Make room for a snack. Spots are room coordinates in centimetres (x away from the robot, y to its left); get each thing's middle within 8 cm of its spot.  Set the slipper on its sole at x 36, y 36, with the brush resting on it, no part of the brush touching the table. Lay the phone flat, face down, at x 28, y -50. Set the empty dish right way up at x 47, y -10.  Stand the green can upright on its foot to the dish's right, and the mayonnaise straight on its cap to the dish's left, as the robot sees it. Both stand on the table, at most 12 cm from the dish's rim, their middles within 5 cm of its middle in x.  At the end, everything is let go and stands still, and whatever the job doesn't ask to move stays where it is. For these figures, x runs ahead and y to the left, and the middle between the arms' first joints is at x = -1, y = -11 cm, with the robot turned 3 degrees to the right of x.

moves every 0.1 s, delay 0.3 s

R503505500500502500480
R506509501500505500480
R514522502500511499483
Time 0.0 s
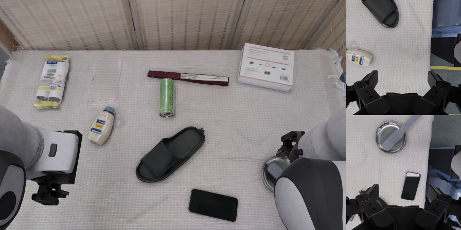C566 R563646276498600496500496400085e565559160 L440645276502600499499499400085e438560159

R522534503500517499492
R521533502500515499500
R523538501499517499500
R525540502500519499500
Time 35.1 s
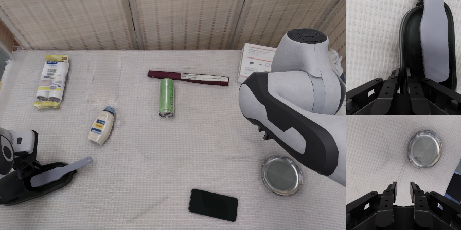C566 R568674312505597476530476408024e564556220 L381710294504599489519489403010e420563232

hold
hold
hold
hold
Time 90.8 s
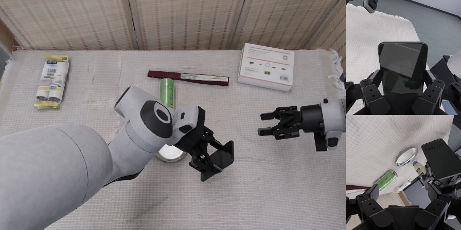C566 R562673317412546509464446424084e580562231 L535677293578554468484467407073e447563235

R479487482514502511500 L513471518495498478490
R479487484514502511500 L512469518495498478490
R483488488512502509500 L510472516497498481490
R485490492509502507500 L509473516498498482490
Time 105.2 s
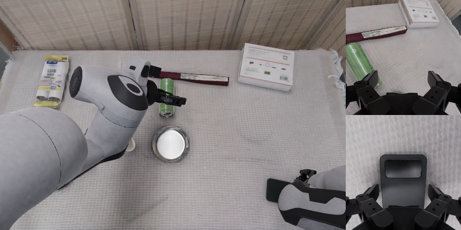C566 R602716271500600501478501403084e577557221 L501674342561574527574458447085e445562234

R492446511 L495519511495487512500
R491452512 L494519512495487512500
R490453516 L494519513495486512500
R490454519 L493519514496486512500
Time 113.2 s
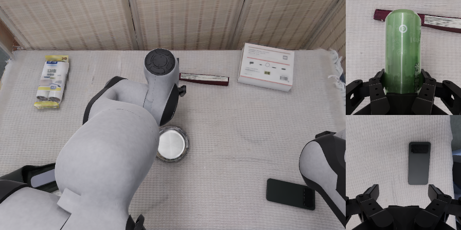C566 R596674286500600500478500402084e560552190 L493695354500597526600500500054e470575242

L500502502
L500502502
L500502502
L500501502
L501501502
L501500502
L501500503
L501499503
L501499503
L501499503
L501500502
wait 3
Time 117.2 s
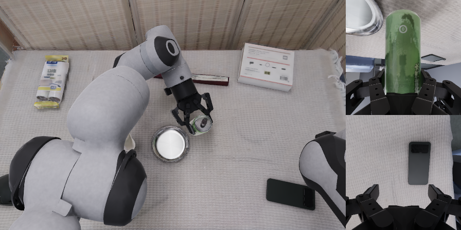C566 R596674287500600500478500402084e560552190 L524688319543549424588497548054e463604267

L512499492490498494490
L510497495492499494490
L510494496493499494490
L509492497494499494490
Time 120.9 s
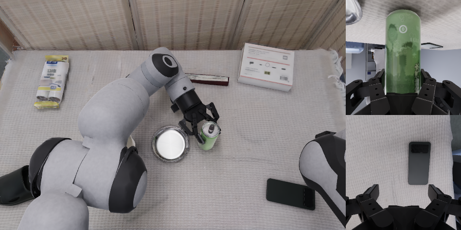C566 R596674287500600500478500402084e560552190 L531692314552525418584500554058e461617272

L500505499501500501505
L500505499
L500505499
L500505499
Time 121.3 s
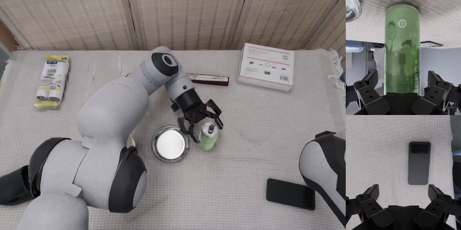C566 R596674287500600500478500402084e560552190 L531691314552525418585500553085e461617272

L500505499
L499504499
L499503499
L499502499
L495496506
L492491513
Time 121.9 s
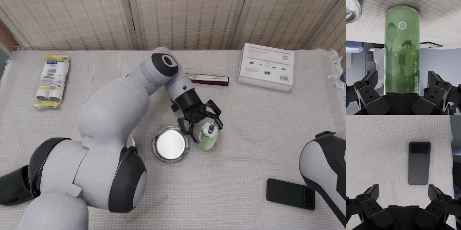C566 R596674287500600500478500402084e560552190 L531692314552525418584500554085e461617272

L484480527
L476471540
L468458546
L469458544
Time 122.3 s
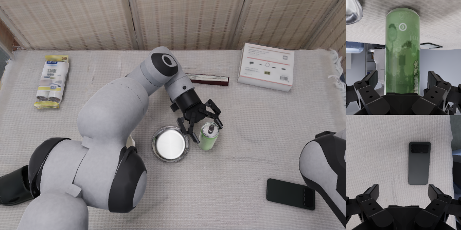C566 R596674287500600500478500402084e560552190 L530692315552526419584500554085e460618272

L474467533
L479476517
L485487504
L484483494
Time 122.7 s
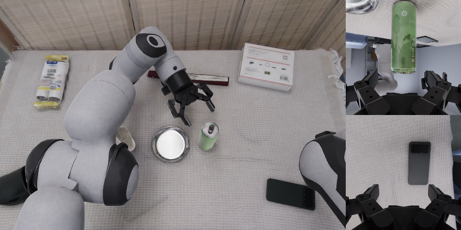C566 R596674287500600500478500402084e560552190 L522679326552527419584501555085e456624274

L486487491
L486490489
L487496490
L488501490
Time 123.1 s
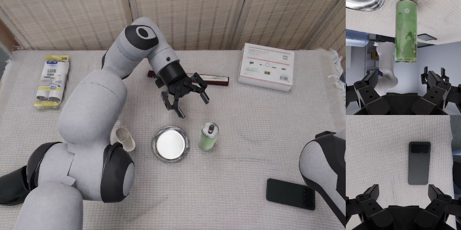C566 R596674287500600500478500402084e560552190 L518675329553527419583501555085e453628275

L491503492
L493502494
L494500496
L495499497
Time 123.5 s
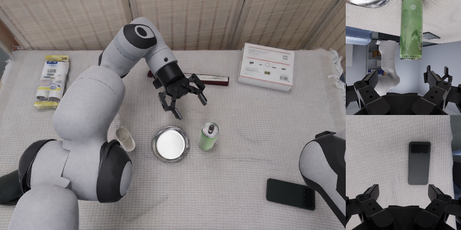C566 R596674287500600500478500402084e560552190 L516674327552526419584502554085e453623275

L495498498
L495498498
L496498499
L498499499
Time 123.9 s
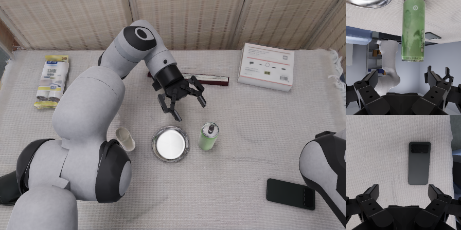C566 R596674287500600500478500402084e560552190 L516675326552525418584502554085e452622274

hold
hold
hold
hold
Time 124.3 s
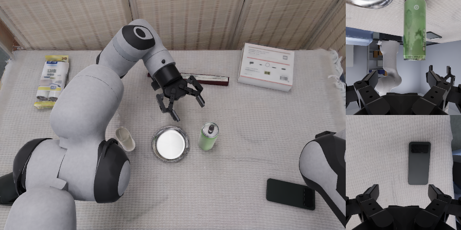C566 R596674287500600500478500402084e560552190 L514674326552526418584500554085e452620274

hold
hold
hold
hold
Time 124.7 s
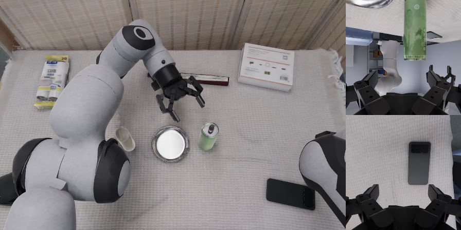C566 R596674287500600500478500402084e560552190 L515674326552526418585500553085e452620274

hold
hold
hold
hold
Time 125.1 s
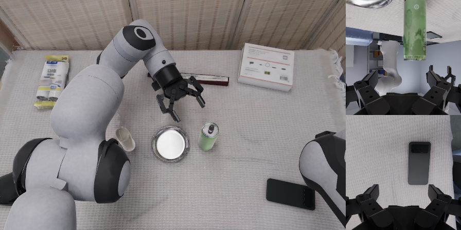C566 R596674287500600500478500402084e560552190 L515674326552526418585500553085e452620274

hold
hold
hold
hold
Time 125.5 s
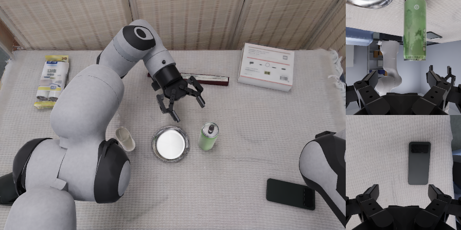C566 R596674287500600500478500402084e560552190 L515674326552526418585500553085e452620274

hold
hold
hold
hold
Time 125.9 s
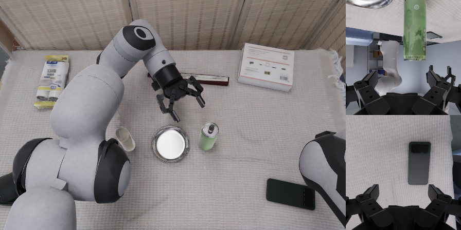C566 R596674287500600500478500402084e560552190 L515674326552526418585500553085e452620274

done
